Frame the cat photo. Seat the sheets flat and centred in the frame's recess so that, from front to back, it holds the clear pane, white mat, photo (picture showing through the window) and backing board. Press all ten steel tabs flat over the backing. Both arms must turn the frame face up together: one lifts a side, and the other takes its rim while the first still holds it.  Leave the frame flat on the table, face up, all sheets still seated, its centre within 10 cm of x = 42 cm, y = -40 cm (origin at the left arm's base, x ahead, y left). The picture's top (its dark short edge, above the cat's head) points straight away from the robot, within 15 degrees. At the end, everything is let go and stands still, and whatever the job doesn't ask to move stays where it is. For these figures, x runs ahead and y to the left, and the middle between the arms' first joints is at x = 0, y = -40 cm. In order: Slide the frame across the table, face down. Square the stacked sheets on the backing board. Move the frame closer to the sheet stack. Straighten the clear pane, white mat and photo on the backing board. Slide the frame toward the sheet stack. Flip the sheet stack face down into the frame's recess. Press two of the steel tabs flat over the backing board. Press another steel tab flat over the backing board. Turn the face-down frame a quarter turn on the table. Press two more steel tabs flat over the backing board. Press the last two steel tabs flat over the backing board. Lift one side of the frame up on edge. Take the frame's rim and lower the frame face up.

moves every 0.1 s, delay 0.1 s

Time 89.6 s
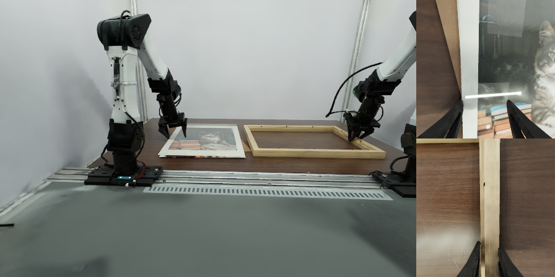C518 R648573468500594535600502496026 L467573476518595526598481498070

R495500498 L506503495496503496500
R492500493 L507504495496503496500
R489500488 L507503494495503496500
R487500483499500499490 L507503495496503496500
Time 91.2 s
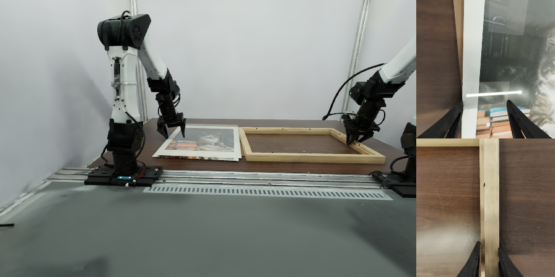C518 R641573457501592538600501495026 L466573476517595525599483499070

R492501485495498500490 L513502495497504493500
R492501485495499500490 L514502495497504493500
R492501487495499500490 L514502495497504493500
R492501487495499500490 L514502495497504493500
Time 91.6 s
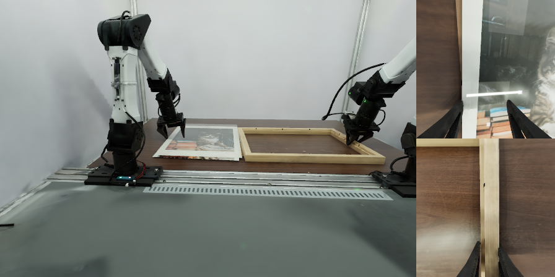C518 R640573456502592538600501495026 L465573476516595525599483499070

R493501487495499500490 L514502495497504493500
R494501488495499500490 L514502495497504493500
R495502488495499500490 L515502495497504493500
R495502488495499500490 L515502495497504493500
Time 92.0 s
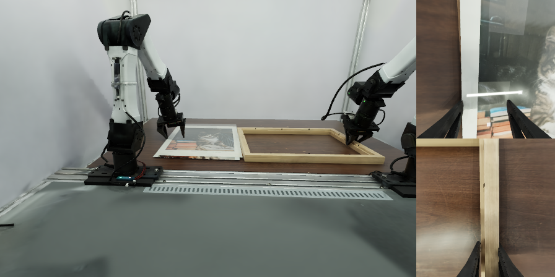C518 R639573456502592538600500495026 L465573476516595525599484499070

R495502488495499500490 L514502495497504493500
R496502489495499500490 L514502495497504493500
R496502489496499501490 L515502495497504493500
R497503490496499501490 L515502495497503493500
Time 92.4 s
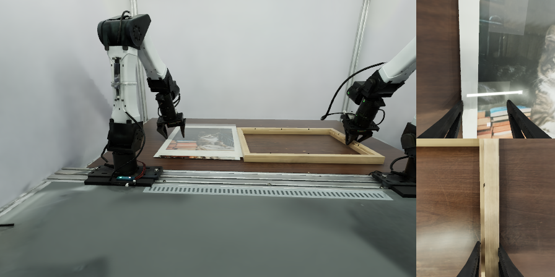C518 R639573456502592538600500495026 L465573476516595525599484499070

R497503490496499501490 L515502495497503493500
R498503491496499500490 L515502495497504493500
R498503492496499500490 L515502495497504493500
R498503493496499501490 L515502495497504493500
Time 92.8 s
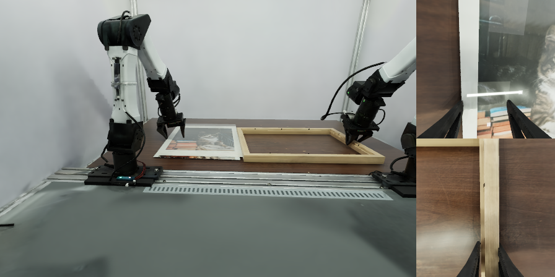C518 R639572455502592538600500495026 L465573476516595525599484499070

R499503494497499501490 L515502495497503493500
R499503494497499501490 L515502495497503493500
R499503494497499501490 L515502495497504493500
R499503494497499501490 L515502495497504493500
R499503495497499501490 L515502495497504493500
R499503495497499501490 L515502495497503493500
R499503495497499500490 L515502495497503493500
R499503496 L515502495497504493500
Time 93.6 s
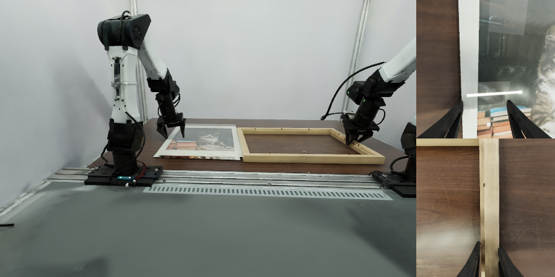C518 R639573455502593538600500494026 L465573476516595525599484499070

R499502496 L515502495497504493500
R499502497 L515502495497504493500
R499502498 L515502495497503493500
L515502495497504493500
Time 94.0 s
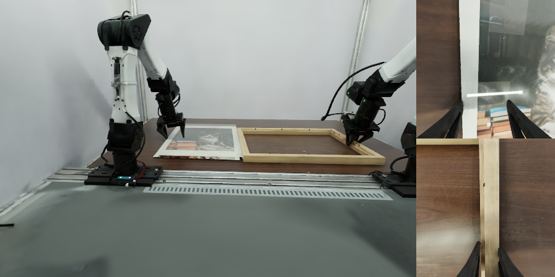C518 R638573454502593536600500494026 L465573476516595525599484499070

L515502495497504493500
L515502495497504493500
L515502495497503493500
L515502495497503493500
L515502495497504493500
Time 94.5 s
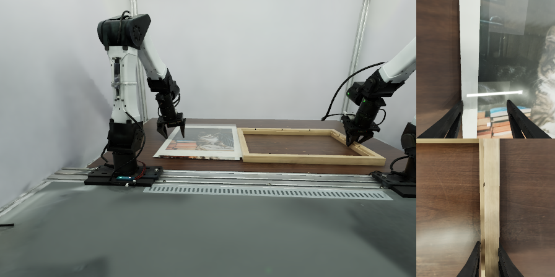C518 R638573453502594535600500494026 L465573476516595525599484499070

R500499502 L515502495497504493500
R500499502 L515502495497504493500
R502499500501499500490 L505500497498503494500
R504499498501501500490 L496499499499502495500
R506498500 L491498499499502495500
R508497501501501501490 L487498499499502496500
R509496509 L482498499
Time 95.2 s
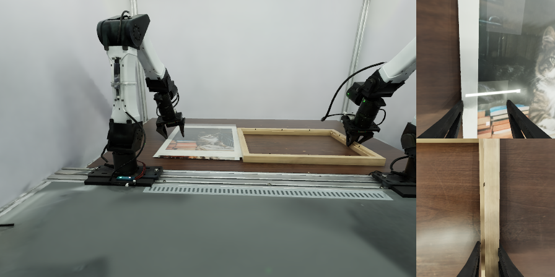C518 R638573453502594535600501494026 L465572476522595524598478497069

R509495516501501502490 L477497500
R509495527 L476491500
R509495536502503501490 L478484501501500504500
R509495537504504500490 L484472502502501504500
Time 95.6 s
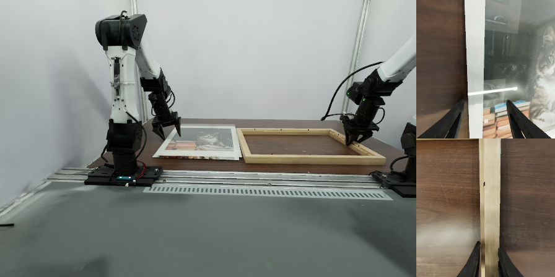C518 R638573457499595532600502498026 L461572475524595521597476498069

R510495535505506499490 L489460505504501504500
R511495527506508499490 L493461512507501503500
R512496523507509499490 L495464519510501502500
R513497521507509498490 L495474520511501502500
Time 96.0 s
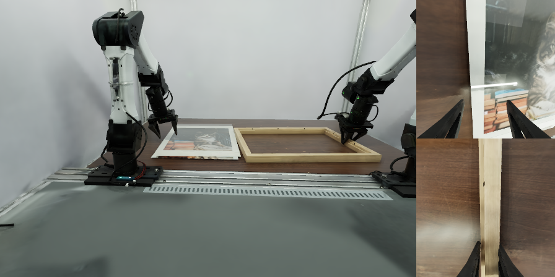C518 R638573461498596529600502502026 L459568471522596515597478499069

R513498520507509498490 L495480519510501502500
R513498520507510498490 L495480521511501501500
R513498518507510498514 L496480522511501501500
R513497517507510498507 L497480521511500501500
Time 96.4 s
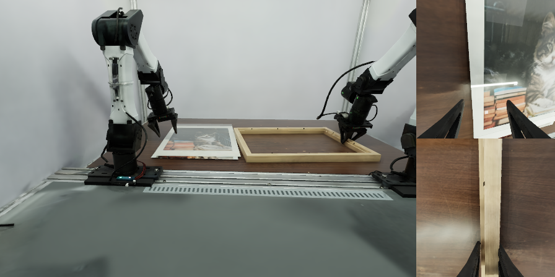C518 R638574462498596529600502502026 L458566471522596515598478499069

R513494517507510498522 L498484517509500501500
R514485521510511498513 L499491511506500501500
R513478520510511499512 L500498506
R512473521510511499500 L500502502
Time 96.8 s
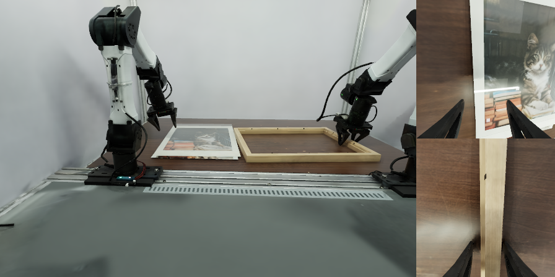C518 R638575461498597526600501503048 L457562476520595523598480497069

R512469522511511499500 L501502501
R512465525513511499500 L501502500
R512464527514511499500 L501502499
R512464528515511499500 L501502498
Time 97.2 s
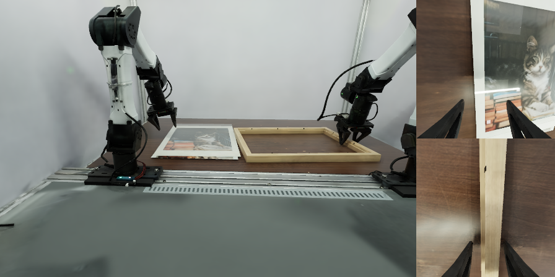C518 R638573459498597522600501503049 L457562476520595524598480497069

R512466528515511499500 L501502498
R512467527514511499500 L501502499
R512468527514511499500 L501502499
R512470528515511499500 L501502499
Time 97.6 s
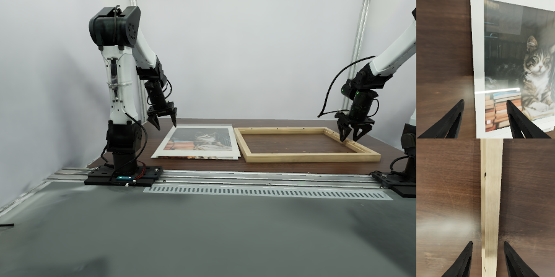C518 R638570459498598522600501503049 L457562476520595524598480497069

R512473527515511499500 L501502499
R512474527515511499500 L500502499
R512475528515511499500 L500502499
R512475528515511499500 L500502499
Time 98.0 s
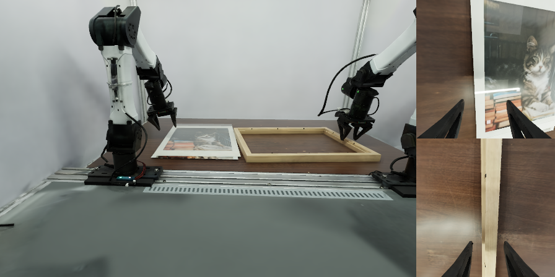C518 R638569459498597522600501503049 L457562476520595524598480497069

R511477527515510499500 L500502499
R509483523512508499500
R507492516508506499500
R503498510504504500500
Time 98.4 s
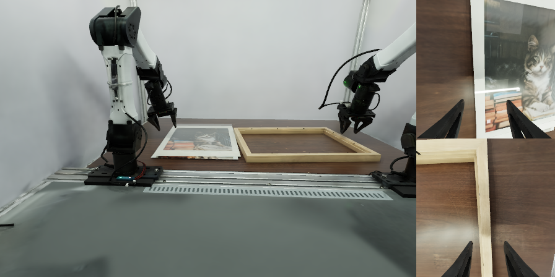C518 R640563465501594533600500496049 L457562476520595523598480497069

R501501505
R500502502
R500503500
R499503499
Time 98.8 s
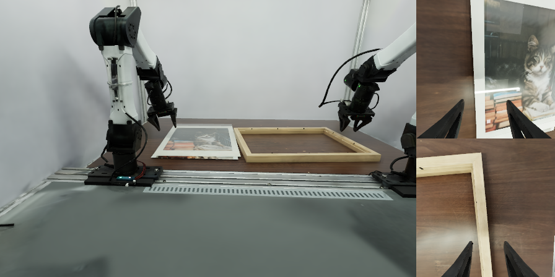C518 R640562466502593536600501494049 L457562476520595523598480497069

R499503498
R499503498
R499503498
R499503498
R499502498
hold
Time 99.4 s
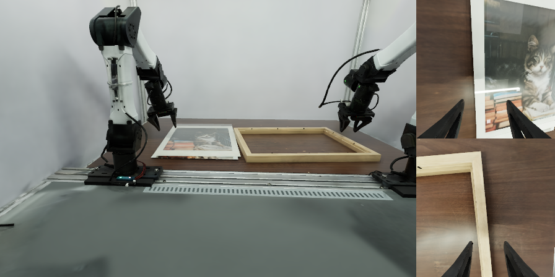C518 R640563466502594535600501493049 L457562476520595523598480497069

hold
hold
hold
L499500500
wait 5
R487493495500496500500 L504489508501500500500
R474486492500492500500 L507478515502500501500
R473483491500491500500 L508475518503500501500
R465483491502489501495 L513482524504499502500
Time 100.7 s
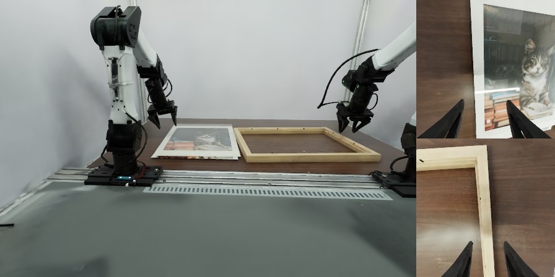C518 R635562464500595533600500500049 L458557480521594526598480497069

R463486490503490501495 L517495526503499504500
R457491487502488501500 L520502532502499505500
R466495489502491501500 L515502527503498504500
R468497487501492501495 L514498532505497504507
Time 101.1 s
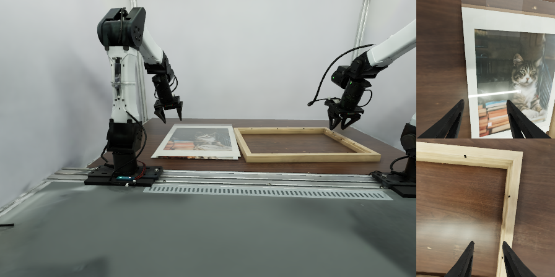C518 R623559462494594534599501515045 L463558488519595526598482495069

R468498486501493501495 L515495535507497504507
R459499483501490501500 L519494544508497505505
R469499485501493500500 L516496534507498504500
R470499486501494500500 L516497533507498504500
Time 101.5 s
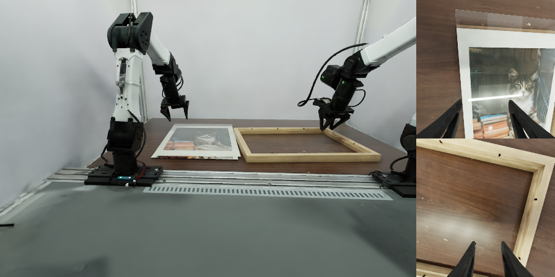C518 R611559458489594533596502527041 L468557498516594529599485496076

R470500486501494500500 L515496535508497504500
R462499485502491500500 L519494544509497505500
R471499489502493500500 L517496535507498504500
R471499491502494500492 L517496534507498504506
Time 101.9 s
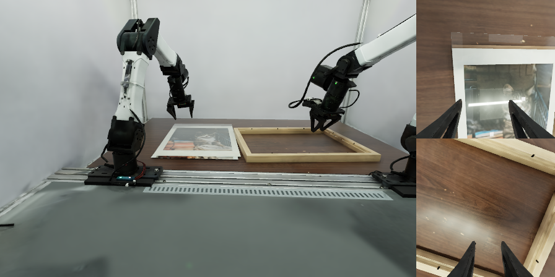C518 R600559453485594531592502539041 L473558508513593534599488496076

R468499493502494500492 L516496534507497504506
R458499491502491500495 L519494541508497505500
R465498495502493501500 L516496531506497504500
R466497496503493501500 L516498529505498505500
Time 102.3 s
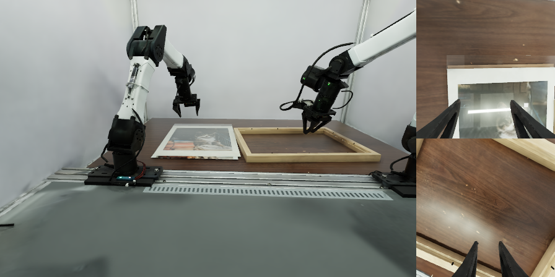C518 R590559448482594529587502549033 L478557520511591539599490496081

R465497496503493501500 L515498529505497505500
R456497493503490502500 L518496537506497506500
R464497495503493502500 L515498528505497505500
R467497497503494502494 L513499523504498505500
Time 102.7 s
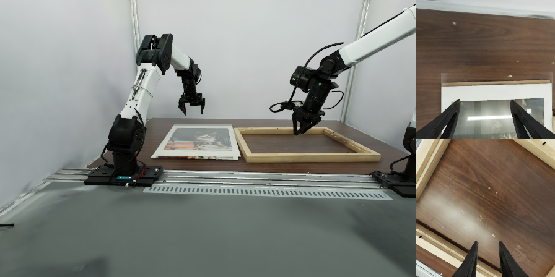C518 R579560445479594527581502559033 L483557530508590544600493496081

R468497497503495502494 L512499521504497505500
R462496496503493502494 L514496528505497505506
R459497494503492502500 L516497530506497505506
R457497493503490502495 L514504523504498505505
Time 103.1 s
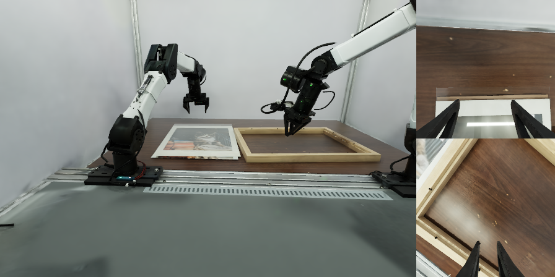C518 R570559442476594525575502566026 L487557539506588548600495497086

R455497492503489503500 L510510515502498505500
R452498490503488502500 L507514511501498505500
R463498493503491502500 L505509507501498505500
R462498492503490502495 L504510504501498504500
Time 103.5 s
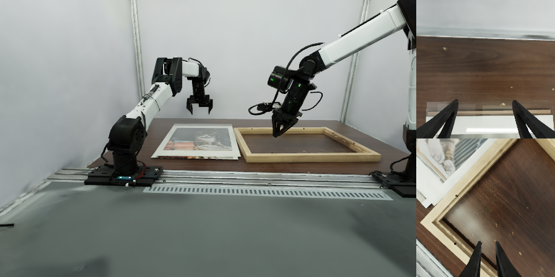C518 R557560439473593523567502574023 L490561544503587549600498497087

R461498491502489502495 L503512499501498503500
R453497489502486502500 L503513499502498502500
R462498490502489502500 L503511500502498502500
R464499487501488501500 L504495504506498501500
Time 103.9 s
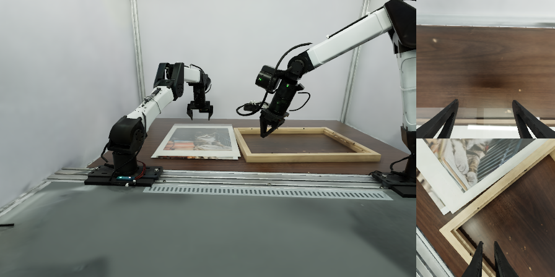C518 R545559436468592521558501581019 L489572542500591542600501498087

R465500486500488500500 L506482510509499499500
R455499486501486501500 L506485508508499500500
R464500486500488501500 L505482506508499500500
R467502484500488500492 L505481507508499500500
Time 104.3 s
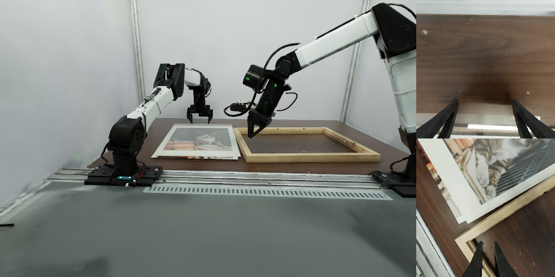C518 R533559433465592518549501587019 L489573543501590544600500498087

R467501484500487499492 L505483505507499500500
R458500484500486500495 L505482505507499500500
R466501485500488500500 L505483504507499500500
R468503483500487499500 L504485503506499501500
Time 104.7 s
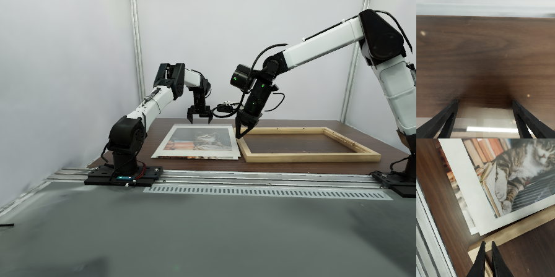C518 R522559430462591515538501592011 L489574543501589545600500498087

R468503483500487498500 L504487503505499501500
R458500483500485499500 L504489503505499501500
R467502483500488500500 L504489503505499501500
R473504482499488498500 L504489502505499501500
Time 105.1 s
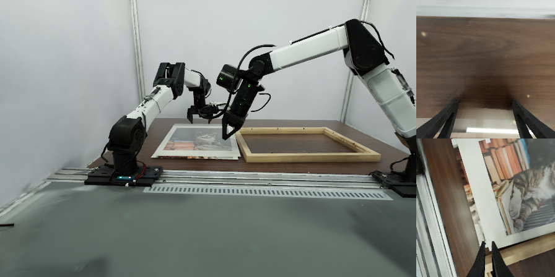C518 R510558427460591511527500596011 L489574544501589546600500498087

R478504482499489497500 L504489502504499501500
R469501484499488499500 L503489501504499501500
R467503482499487499500 L503489500504499501500
R467510479500485501489 L503489500503499501500
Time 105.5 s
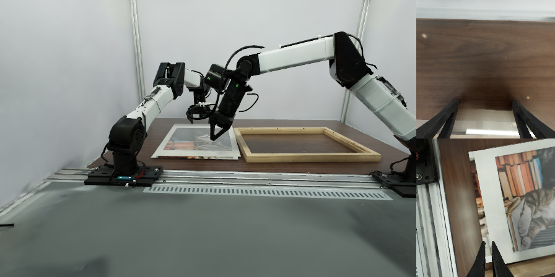C518 R500558425458590508518500598011 L490574544501588547600500498087

R470514478501485502489 L503489500503499501500
R475517479501487503500 L503490500
R482511484501490503500 L503490500
R488511489500494502500 L501491501
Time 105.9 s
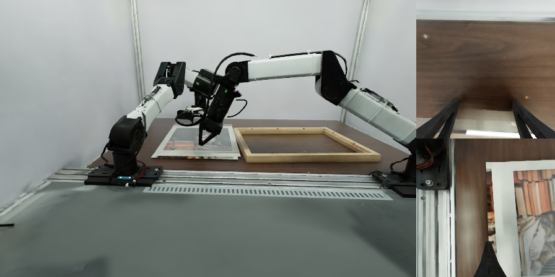C518 R493563420456590503506499600000 L491573544499588548600501499087

R491510493500496501500 L499491502
R491512495 L498492503
R492514495499498500500 L498494503
R494514495 L498497502
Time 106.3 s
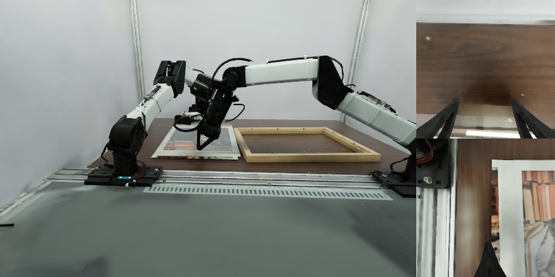C518 R492566420457590503504499600000 L491571544500587549600501499087

R494512495 L498499502
R496512494499499499500 L498500502
R496510494
R497512494
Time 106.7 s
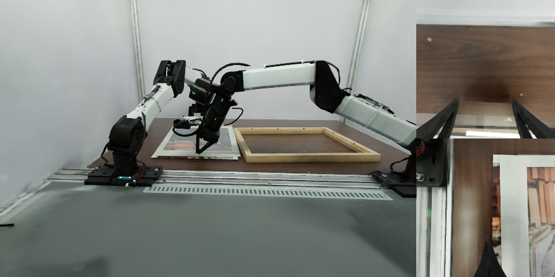C518 R491569420457590502504499600000 L491571544500587549600501499087

R498511494
R498508494
R497505494
R497505494
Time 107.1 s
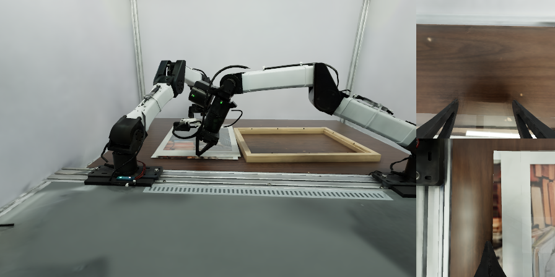C518 R491570420458591502504499600000 L491571544500587549600501499087

R497505494
R497505494
R497505494
R498505495
R499504497
R500503499
hold
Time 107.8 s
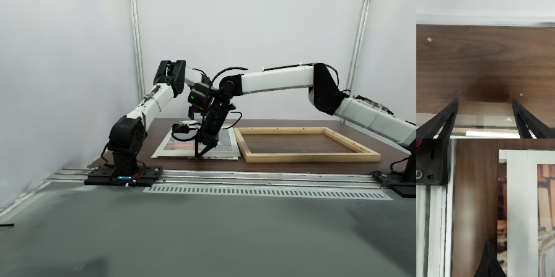C518 R490572418458591501502500600000 L491571544500587549600501499087

hold
R500497501
R499496502
R500496501
R500496501
R500497501
R500497501
R500497501
R500497501 L501506500
R500497500 L500511500
R500501500 L500516498498500500500
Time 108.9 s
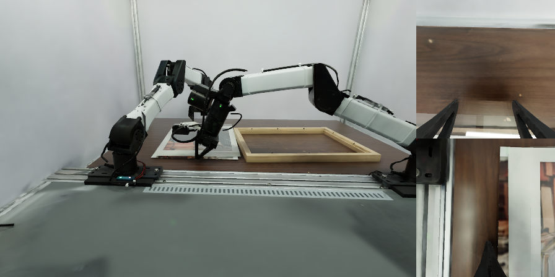C518 R491572418458591501502500600000 L491570544500586550600500499087

R500506500 L499523496496500501500
R501511500500500498500 L498526493494500501500
R501514500499500497500 L498528492493501501500
R500511500 L498528492493500501500
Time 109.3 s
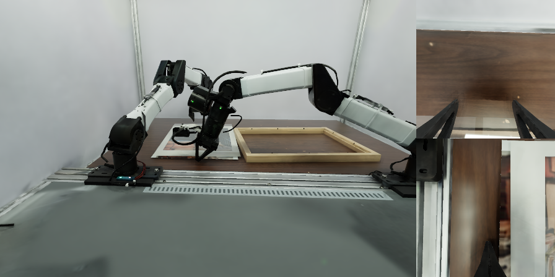C518 R490574418458591501502500600000 L491570545501586551600500499087

R502514499499500496500 L498527492493500501500
R506515500499500496500 L498525492494500501500
R506512502500500498500 L498522492494500501500
R506510506 L498522492494500501500
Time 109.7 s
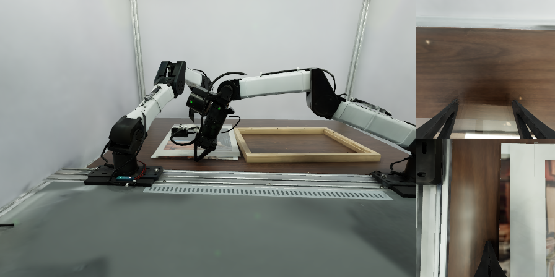C518 R490575418458591501502500600000 L491572545500586551600500499087

R506510509 L498522492494500501500
R504508512 L498520493495500501500
R503506515500500499500 L498516494496500501500
R503505518 L498513495496501501500
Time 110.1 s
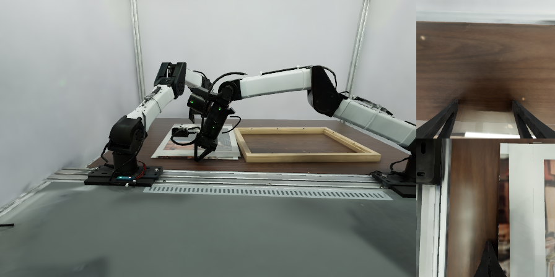C518 R489574420457590501503500600000 L491574544500587549600500499087

R505507518500499500500 L498513495496501501500
R504507517501499501500 L498514491495501501500
R504509517 L498515487493501502500
R504506519 L497515482491501502500
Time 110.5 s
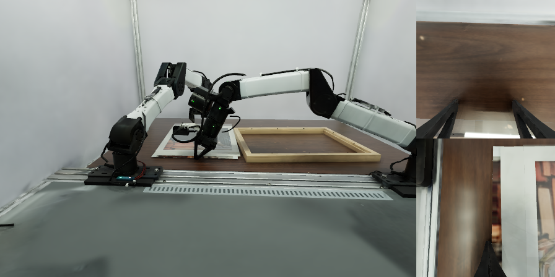C518 R489575423455590500503502600000 L492574545501587549600500499087

R500500500500500500500 L500500500500500500500
R500500500
R499500497
hold
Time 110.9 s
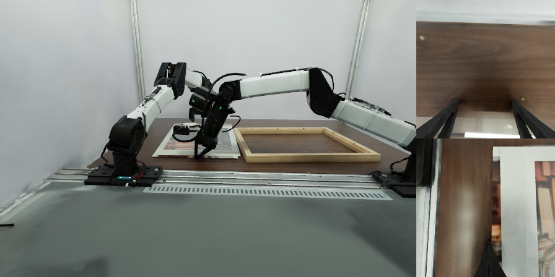C518 R490575423455590500503502600000 L492574545501587549600500499087

hold
R500501497 L500501504
R500500495 L500501509
R500499492 L500498514503500499500
R500498489 L499496515505500498500
R500492486 L497490511505500498500
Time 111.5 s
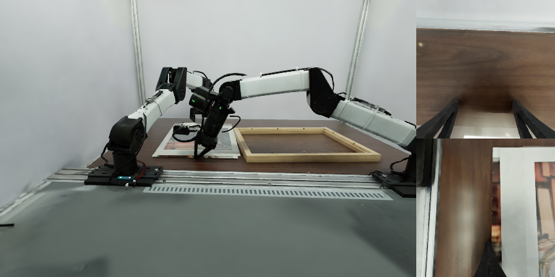C518 R489575423455589500503502600000 L493574548501586551600499499087

R500487484 L498483514507500497500
R501477484500500500500 L498473513507500498500
R502467488501500501500 L498464512508500498500
R502467492 L500464510508500498500
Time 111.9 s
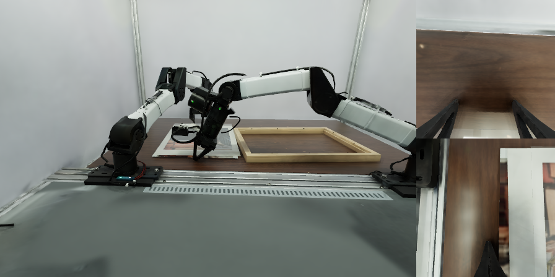C518 R489575419456590499502502600000 L492573549502585552600498499087

R501468496 L500467509507500498500
R498469498502501504500 L500468508507500498500
R498471498502501504500 L500468508507500498500
R498473498502501504500 L500468509507500498500
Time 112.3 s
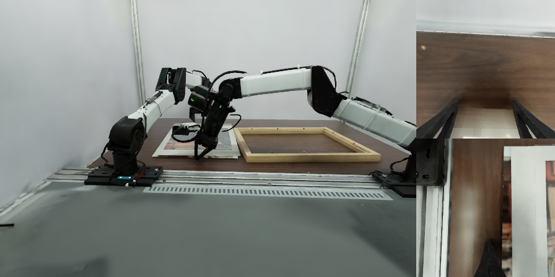C518 R490573419457590499502503600000 L492573549502586552600498499087

R498475498502501503500 L500468509507500498500
R499481498 L500468509507500498500
R500491498 L500470508507500498500
R501498500 L501472507506501498500
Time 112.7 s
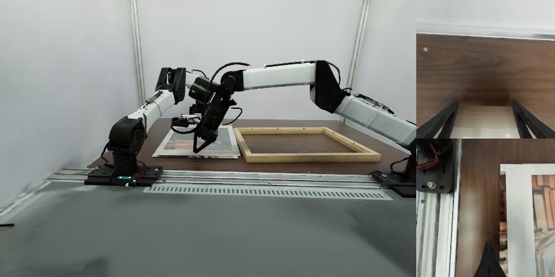C518 R489567418454589499503502600000 L492571549502585553600497500087

L502476506506501499500
L502486504504501499500
L501499502
L500510499
